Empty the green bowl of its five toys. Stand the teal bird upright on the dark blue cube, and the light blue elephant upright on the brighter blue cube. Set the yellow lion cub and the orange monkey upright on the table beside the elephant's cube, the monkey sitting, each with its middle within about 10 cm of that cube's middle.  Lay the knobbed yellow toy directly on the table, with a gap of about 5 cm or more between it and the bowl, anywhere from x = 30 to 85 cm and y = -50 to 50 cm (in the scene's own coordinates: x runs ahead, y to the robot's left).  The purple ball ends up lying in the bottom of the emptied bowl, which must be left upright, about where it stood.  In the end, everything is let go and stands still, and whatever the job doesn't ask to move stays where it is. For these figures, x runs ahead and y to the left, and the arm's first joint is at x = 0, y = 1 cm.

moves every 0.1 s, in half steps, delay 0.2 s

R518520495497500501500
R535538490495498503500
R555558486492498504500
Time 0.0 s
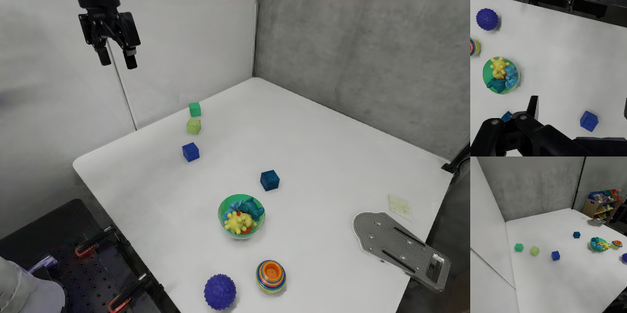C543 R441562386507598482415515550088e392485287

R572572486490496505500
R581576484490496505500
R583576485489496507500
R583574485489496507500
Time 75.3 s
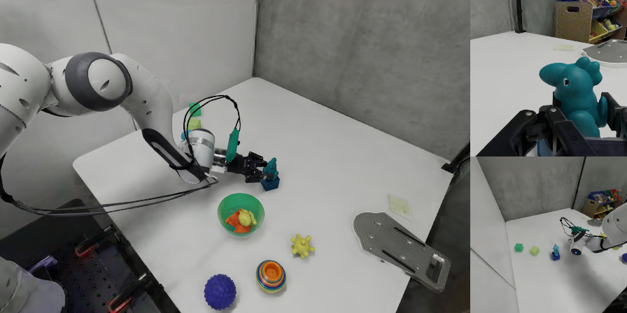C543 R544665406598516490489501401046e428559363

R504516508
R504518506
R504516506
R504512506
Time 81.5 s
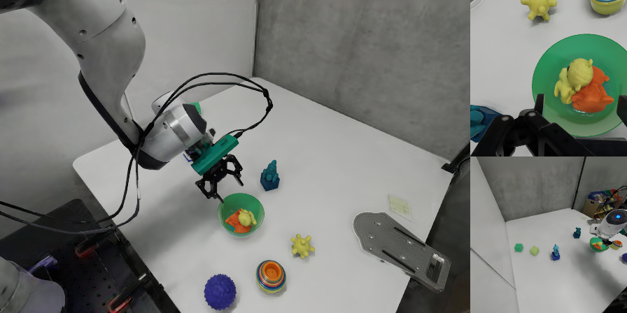C543 R507652369554581475427529438076e430506332

R511506491504502506500
R514510496
R515512499
R517518499
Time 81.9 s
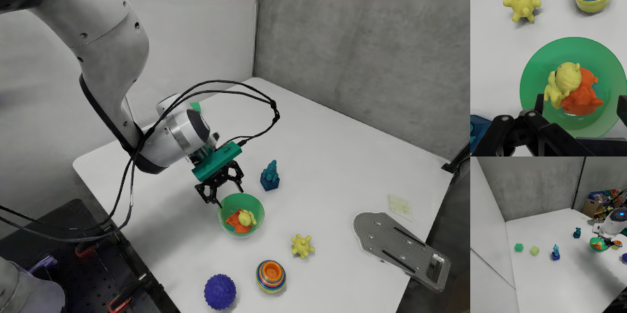C543 R506654365548584474422527443076e432506330

R521520499
R523520499
R523516501
R523512506
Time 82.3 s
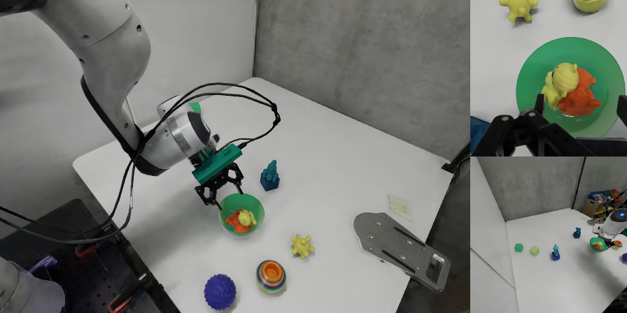C543 R506656364547585474422526443076e432506330

R525508508
R525506508
R525506508
R525504508
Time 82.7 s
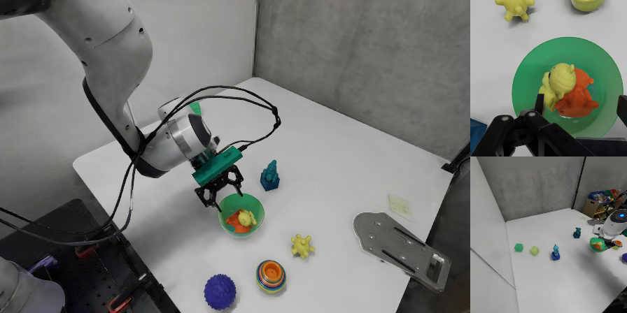C543 R505657363546585474421525444076e433507331

R523504507
R518504504
R511504504
R503502503
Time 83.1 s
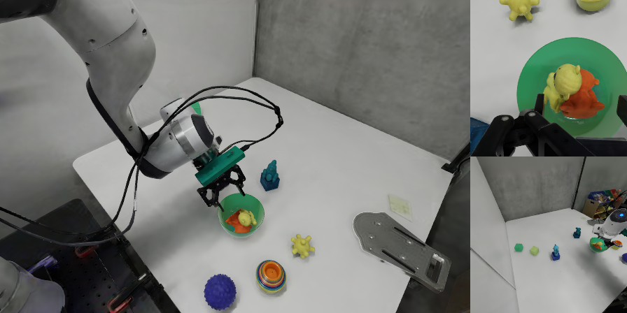C543 R508657364547585475422526443076e434507331

hold
hold
R496498501
R496498501
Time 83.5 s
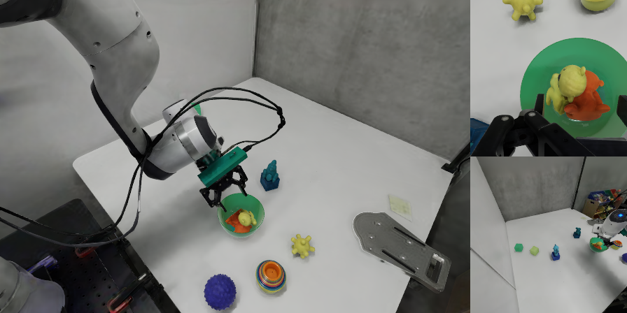C543 R509658364547585476423526443076e435508331

R496498501
R496498501
R496498501
R496498499
R496498499
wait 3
R499498497
R509514490501500504479
R520532483500498506479
R532552479500498506483
R539566477500498506493
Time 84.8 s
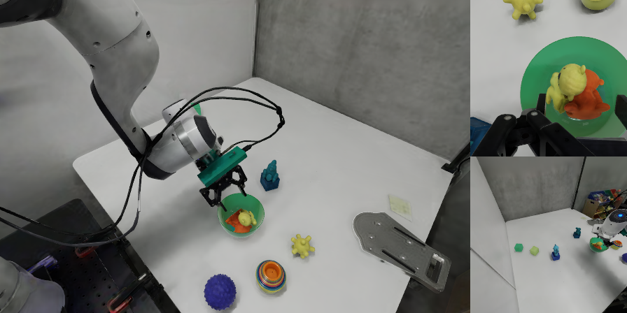C543 R509658364547585476422526443068e435509332

R544564483
R541560490
R537552497
R531538502
